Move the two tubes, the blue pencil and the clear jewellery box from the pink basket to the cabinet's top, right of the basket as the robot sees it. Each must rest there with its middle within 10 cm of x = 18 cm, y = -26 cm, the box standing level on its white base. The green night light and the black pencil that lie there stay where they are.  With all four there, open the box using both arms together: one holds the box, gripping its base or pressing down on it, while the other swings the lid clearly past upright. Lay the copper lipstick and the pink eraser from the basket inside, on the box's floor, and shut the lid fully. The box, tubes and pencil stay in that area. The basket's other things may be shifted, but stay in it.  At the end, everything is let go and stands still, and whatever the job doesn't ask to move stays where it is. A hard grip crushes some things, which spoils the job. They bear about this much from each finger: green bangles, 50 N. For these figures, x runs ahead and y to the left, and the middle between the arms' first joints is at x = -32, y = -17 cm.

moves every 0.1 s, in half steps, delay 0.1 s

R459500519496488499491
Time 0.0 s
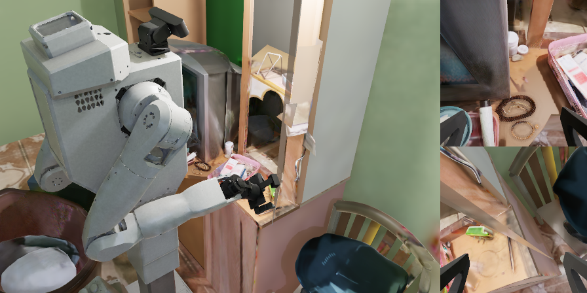C534 R546744530565560547524542413089e409728467 L471745627565561545558499419089e351726536

R421500537492476497490 L497504500
R416510558490468497482e514480382 L496504499
R442522557484468495488e559502385 L497504500
R473524584485462494482e606532411 L497504500
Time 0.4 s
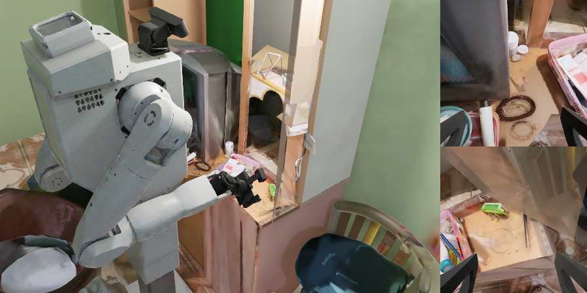C534 R533745538558562552536538415070e408725458 L471745627565561545558499419090e351726536

R484528607486456492489e631548442
R499532610484456491484e646556470
R509530607484458491490e651554489
R511526604486460492485e652548504
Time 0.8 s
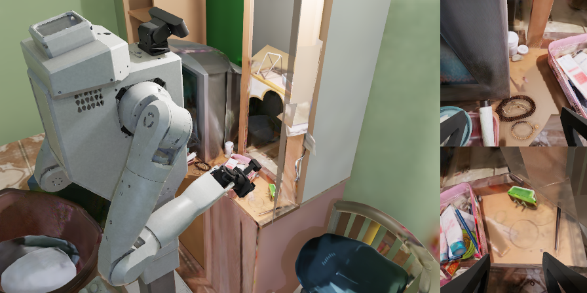C534 R528750556546565561558530424046e427732448 L471745627565561545558499419090e351726536

R510526606486460492492e653542514
R507526609486460492489e656534527
R505526612486458492493e670526532
R503526618483456493490e696516533
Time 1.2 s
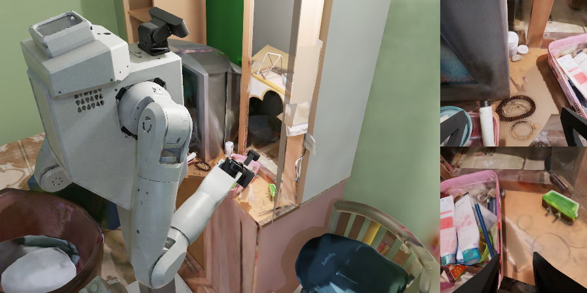C534 R527755574533568565575523437029e450738450 L471745627565561545558499419090e351726536

R503526626481454491494e723502540
R505532620483456490493e726490546
R508538619483458490500e715482557
R511540594484466491500e685478548
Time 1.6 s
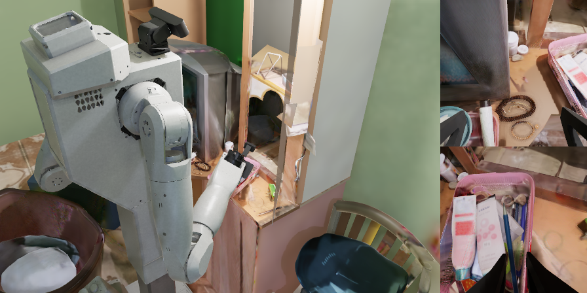C534 R524758589522571567585519451018e472740454 L471745627565561545558499419090e351726536

R517542572487476493500e656476537
R522534548490484493500e630474522
R526526529493492493500e602474510
R527510510496498495500e560482502
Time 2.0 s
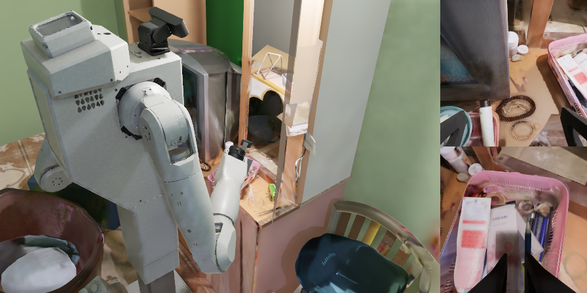C534 R523764600515574565591515462017e491738459 L471745627565561545558499419090e351726536

R524498500
R511500495
hold
hold
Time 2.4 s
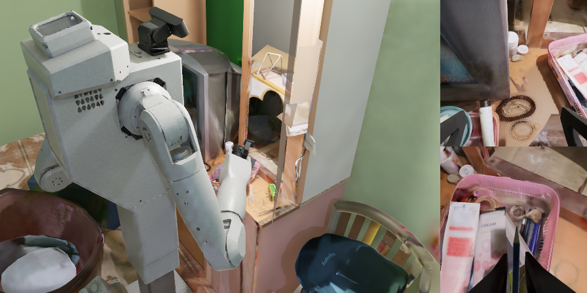C534 R526765601516575564592513462017e498736460 L471745627565561545558499419090e351726536

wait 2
R505510506
R509524511
R508532513e535488506
R508528513e542484503
R511514508
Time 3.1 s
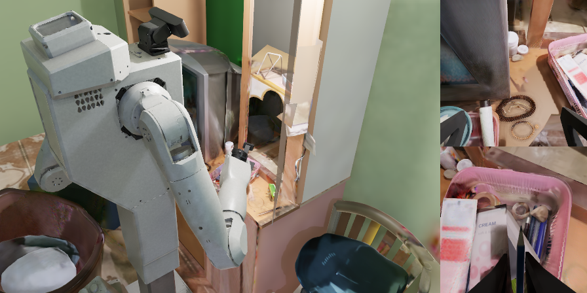C534 R525770603515575565591515462017e500735460 L471745627565561545558499419090e351726536

R518510503
R509508501
R502506501e534484497
R502502501501500498484e542480496
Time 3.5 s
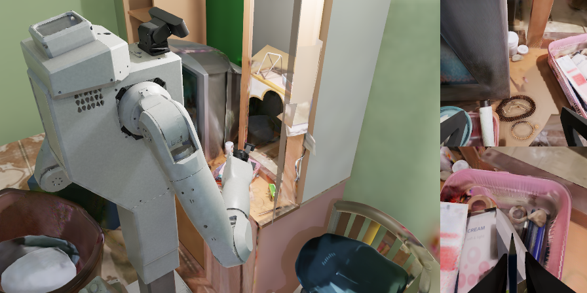C534 R526772604516575565591514462017e504734461 L471745627565561545558499419090e351726536

R508496499500500497484
R518494499
R506498499e526486499
R507494507e538482505
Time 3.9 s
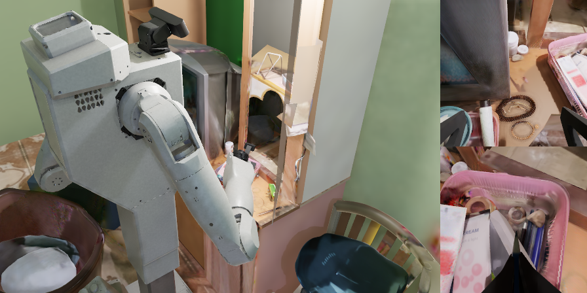C534 R527772604517574565591513461004e509732461 L471745627565561545558499419090e351726536

R520486517
R535468520
R524460518
R512440511e539480511
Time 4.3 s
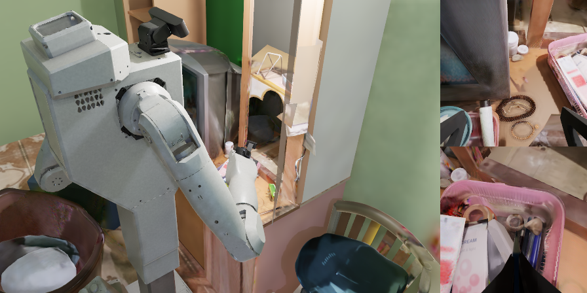C534 R530769606516575565591513462004e514730462 L471745627565561545558499419090e351726536

R503420507e547474507
R501438506
R512474501
R504504495
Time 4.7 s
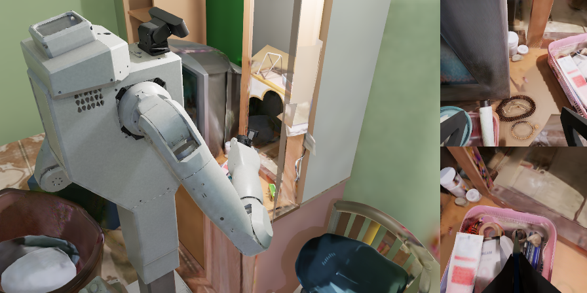C534 R531756608516573566591514462004e519727465 L471745627565561545558499419090e351726536

R495512494
R498506496
R500504497
hold
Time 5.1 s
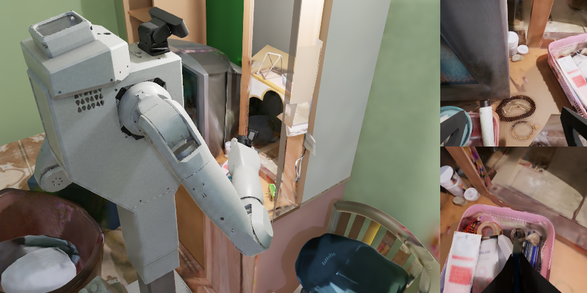C534 R531757608517574565591513462004e519727464 L471745627565561545558499419090e351726536

hold
hold
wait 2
R512498469517504497497
R525496439536506494497
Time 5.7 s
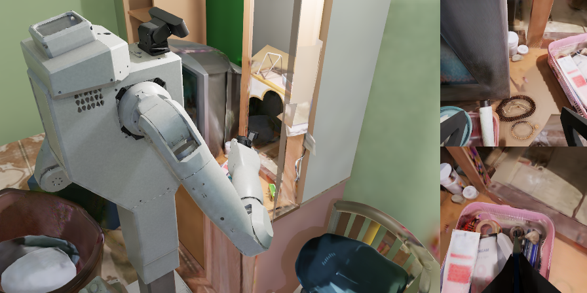C534 R531757608517573566591514462004e519726462 L471745627565561545558499419090e351726536

R534504409541510491497e489462359
R535516397541512491497e476460359
R523532410530508497497
R515548425518504503497
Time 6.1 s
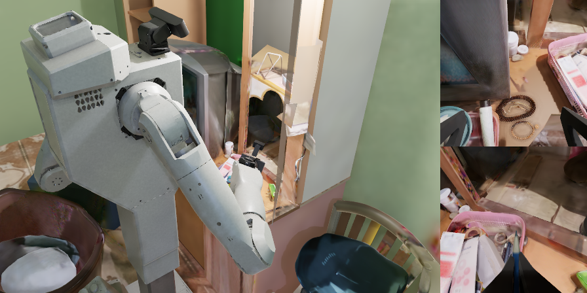C534 R537757594525550583589520460004e518721442 L471745627565561545558499419090e351726536

R507552460503500507497
R505546486494498508497
R502524504495498506497
R500508507
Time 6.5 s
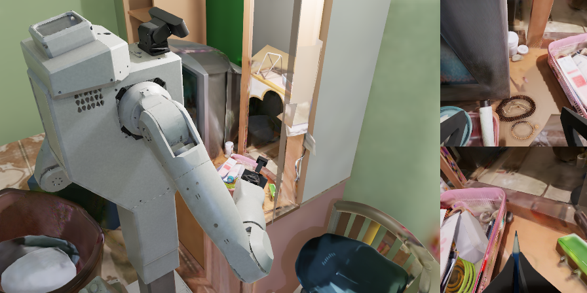C534 R539767585523550583588525460004e515718434 L471745627565561545558499419090e351726536

R496502505
R498500503
hold
R496498502
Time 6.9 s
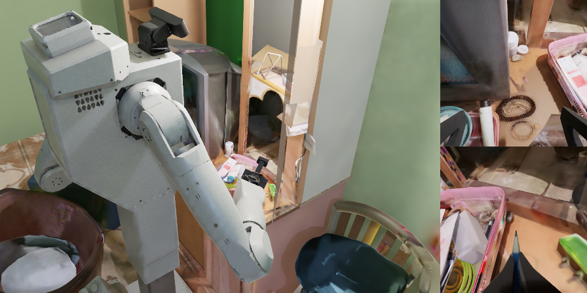C534 R539767586523550583588525460004e515718435 L471745627565561545558499419090e351726536

R498498503
hold
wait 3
R499520504
R500540507
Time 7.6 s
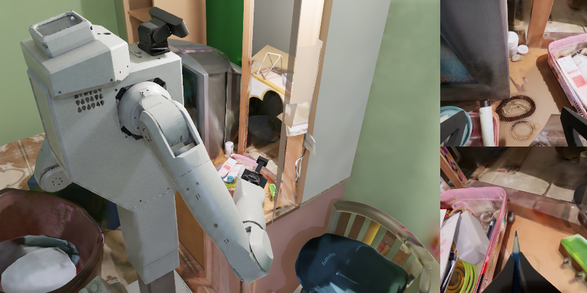C534 R539768586522550584588526461004e515719435 L471745627565561545558499419090e351726536

R499554509
R500558507
R499564504
R499572502494500501497
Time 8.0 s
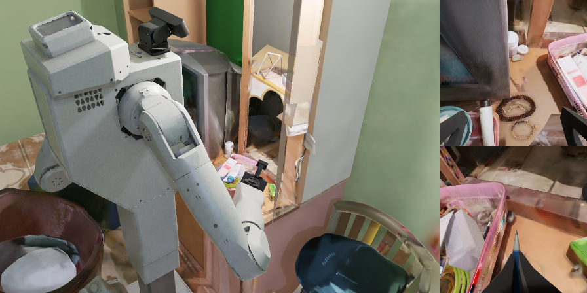C534 R539774590522547585588527462004e514721439 L471745627565561545558499419090e351726536

R497556498494500501497
R499540492494500501497
R501524491
R503520490e488506499
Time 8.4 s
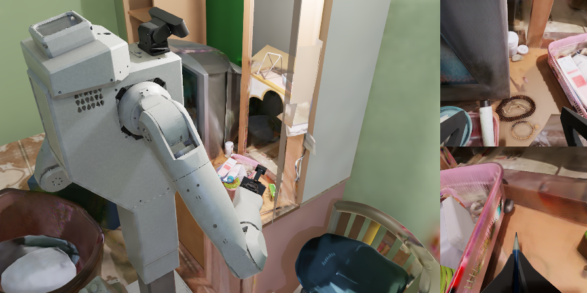C534 R538781592521548585588528462004e512724442 L471745627565561545558499419090e351726536

R501516491496502499514e490506497
R500516490496502499513
R494488481497500500511
R494460471
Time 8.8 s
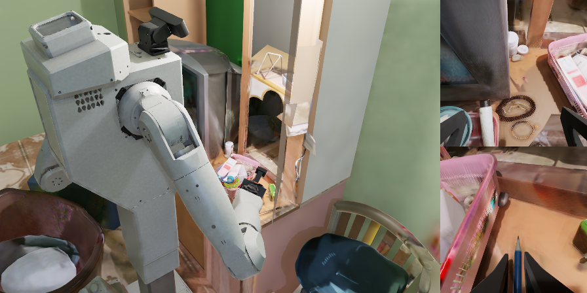C534 R538783590522550584588526461015e511724441 L471745627565561545558499419090e351726536

R482440470496500499500
R476440472493502500500
R439440495489502502500
R414444509482502504500
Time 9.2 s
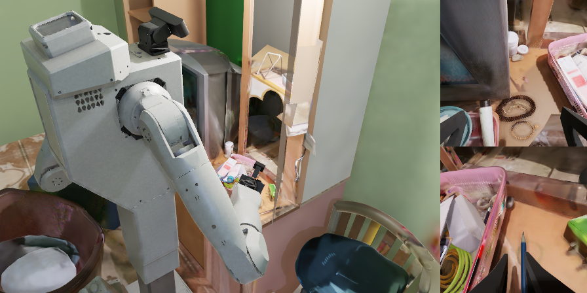C534 R535773585524554581588524459016e512721436 L471745627565561545558499419090e351726536

R392450523478500506500e456540530
R387454529480500508500e441552544
R386468528478504506508
R381474527478502506508
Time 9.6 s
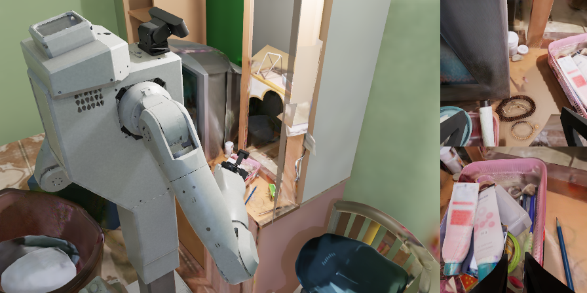C534 R517765587525567570586518453018e505727441 L471745627565561545558499419090e351726536

R393482529483502507508
R406486531485502507500
R448502521489502505500e438532541
R477512518e462516522
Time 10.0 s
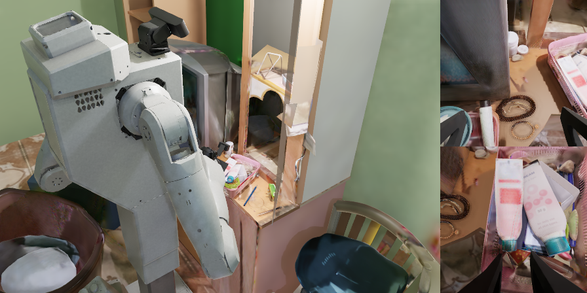C534 R498762592523576560585514449026e493736452 L471745627565561545558499419090e351726536

R498518506
R506516499
R504506501
hold
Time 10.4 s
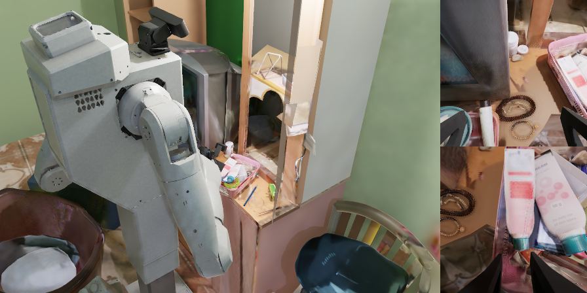C534 R496765593522578559585514449027e488738454 L471745627565561545558499419090e351726536

hold
hold
R509524509
R513550517
R514554515
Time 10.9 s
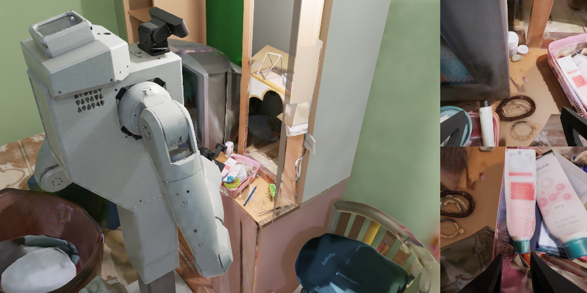C534 R497768594522577559585515449027e489738455 L471745627565561545558499419090e351726536

R510538510
R504518508
R500510507e485504504
R501506506e483506503
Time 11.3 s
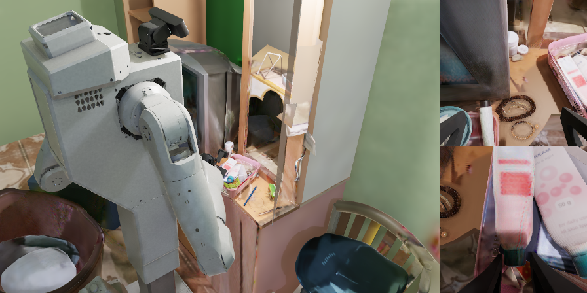C534 R499775596523578559585514449027e490738456 L471745627565561545558499419090e351726536

R500504503
R494504498499498502482
R498502496500498500482
R500500497500500500490
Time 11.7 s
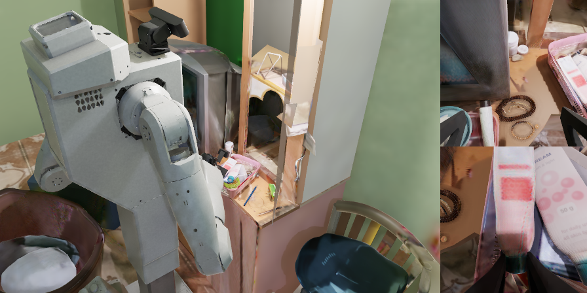C534 R499775597523577559585514449020e488738457 L471745627565561545558499419090e351726536

R498498499500500500490
R498478499500500500490
R501456496
R506434492505508496490e470504493
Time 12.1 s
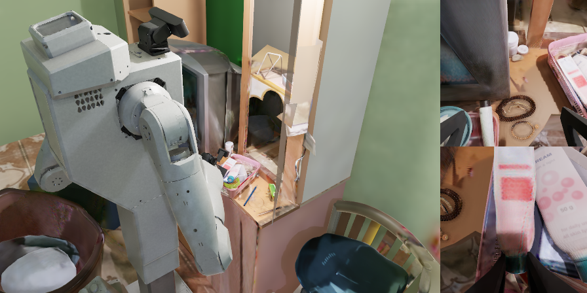C534 R499773597523578559585514449020e487738456 L471745627565561545558499419090e351726536

R512424487512514494490e458506487
R499456492508508499490
R488488496
hold
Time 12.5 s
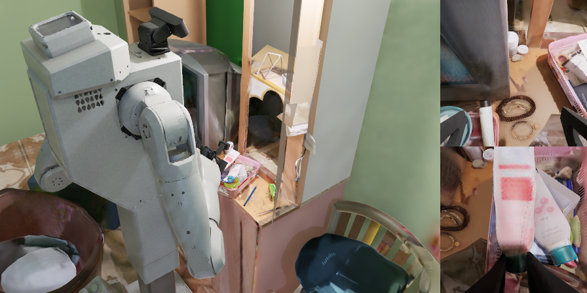C534 R500762594528574561582514445020e483739454 L471745627565561545558499419090e351726536

R504496501
R503496502
R504498501
R502498501
hold
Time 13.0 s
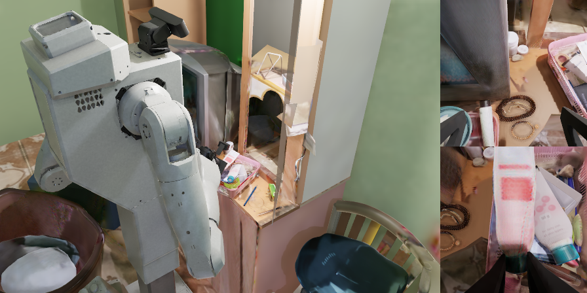C534 R500762594528574561582514445020e483739454 L471745627565561545558499419090e351726536

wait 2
R534502477501500496490
R567504455503498492490
R594508435502498487490
R603510429502500484490e555456421
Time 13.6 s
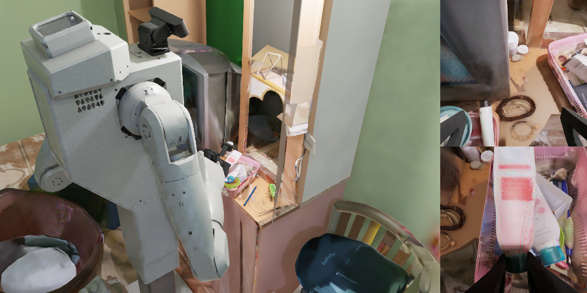C534 R506763591528573563583514447020e487736449 L471745627565561545558499419090e351726536

R590508434504498488490e546456427
R586508436503498490490
R575522438499496492490
R579528439497498490490
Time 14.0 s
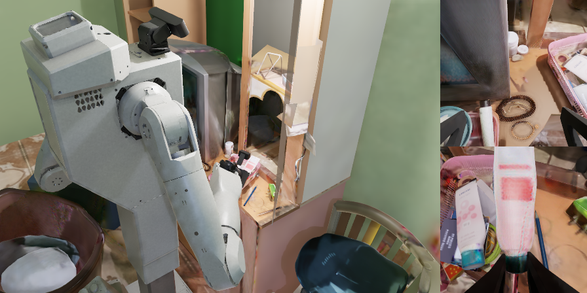C534 R524763579532568566585510448020e497728436 L471745627565561545558499419090e351726536

R556550457488498496490
R528570476480498500490
R505564494485498504490
R496546505493498503490
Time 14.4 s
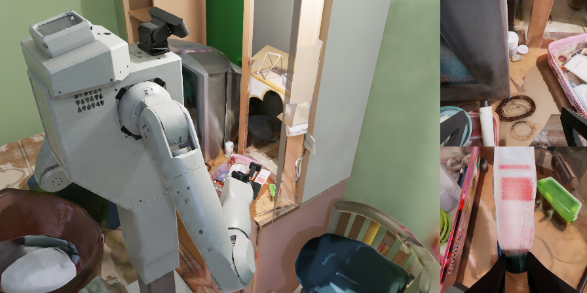C534 R534774571533573560586503448020e503723431 L471745627565561545558499419090e351726536

R499526502
R502516501497500500490
R502504501
hold
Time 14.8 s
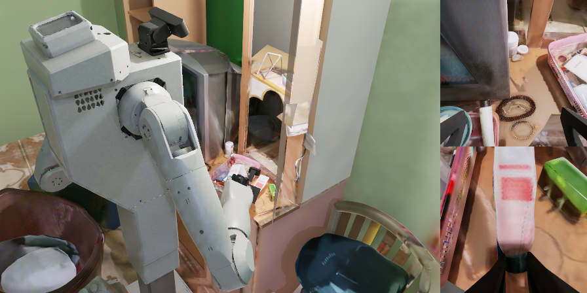C534 R534780571532575558586503449020e502724433 L471745627565561545558499419090e351726536

hold
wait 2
R504514501
R510528503
R512528501
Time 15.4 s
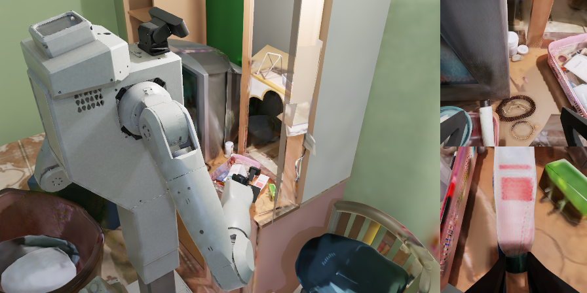C534 R534781572531575558586503449020e502725434 L471745627565561545558499419090e351726536

R507520500
R502508501
R500506500
R498506499500500500514
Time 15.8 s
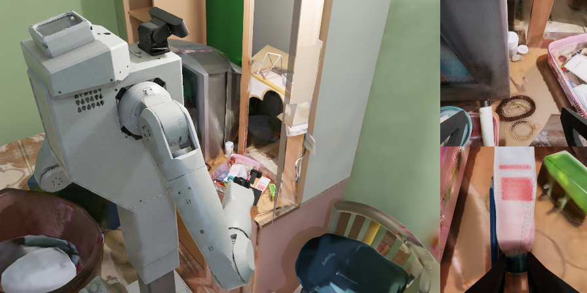C534 R536783572532575558586503449020e503725434 L471745627565561545558499419090e351726536

R500506497498500499506
R489474495498498499500
R481438496501494498500
R460410521507486497500
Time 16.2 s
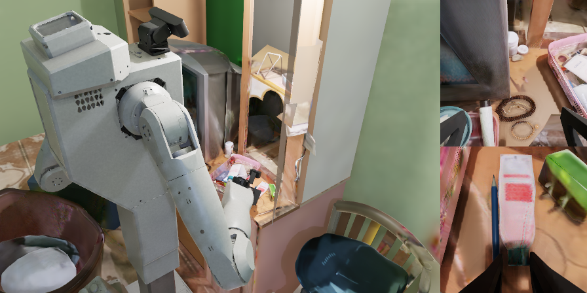C534 R534781572532575558587502450025e503725434 L471745627565561545558499419090e351726536

R451410536506480495500
R433422555507474493519
R426426568509472491519
R428444569509472491529e537502544
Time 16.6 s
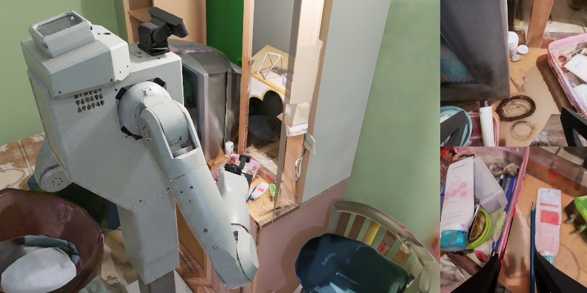C534 R523766579525572565593501463038e506724435 L471745627565561545558499419090e351726536

R433458568510472493519e542502548
R470480548507482493512
R503498530504496495500
R509512514
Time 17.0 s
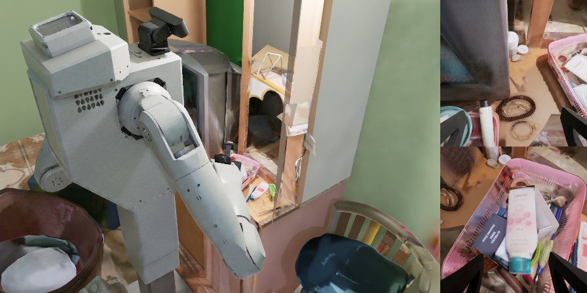C534 R511760590516567572598499479062e511725443 L471745627565561545558499419090e351726536

R501514506e514494508
R498504503e515492503
R503496502
R512492501
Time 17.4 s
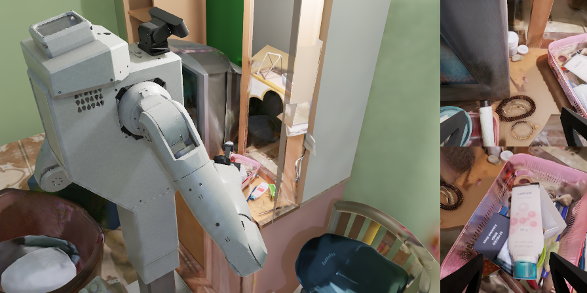C534 R510763591515568572598500479063e513725444 L471745627565561545558499419090e351726536

R506496499
hold
hold
hold
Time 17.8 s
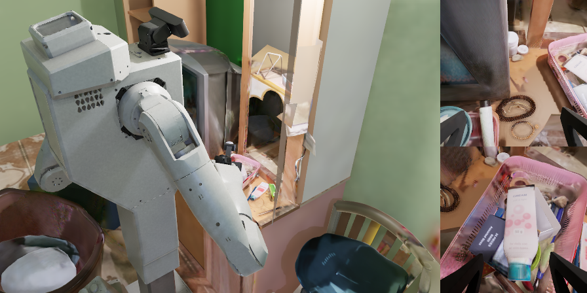C534 R511762591516568571598499479063e513725445 L471745627565561545558499419090e351726536

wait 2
R509522511501504498500
R516544522501508498500
R515550521
R497536518
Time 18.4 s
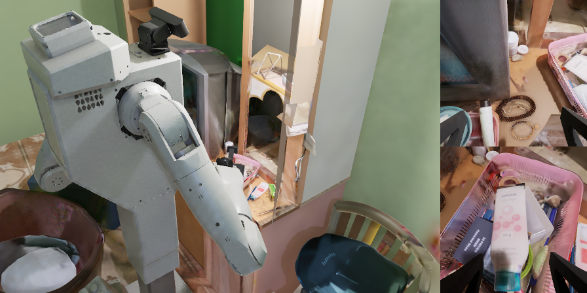C534 R515767593520568571597498475063e512725446 L471745627565561545558499419090e351726536

R498520513502498501494
R500516510500498500494
R501512506
R498506503
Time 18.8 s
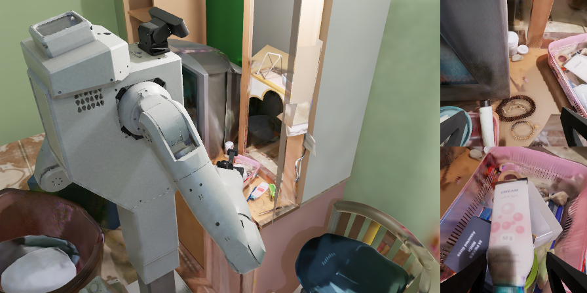C534 R515771595520567571597498475056e512727448 L471745627565561545558499419090e351726536

R495500504499500502480e511496505
R498500503500500500480e512494504
R500496503502500501491
R504496501
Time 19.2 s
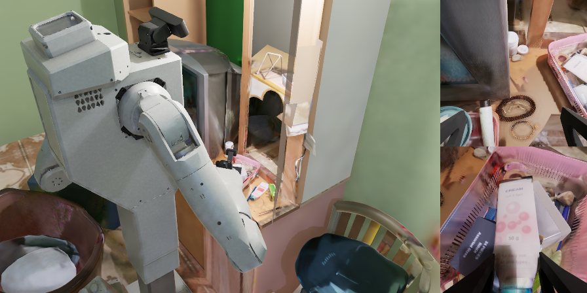C534 R514771596519568571597499476040e513726449 L471745627565561545558499419090e351726536

R500484497
R499470494
R503454490506506499506
R508450486510512497500
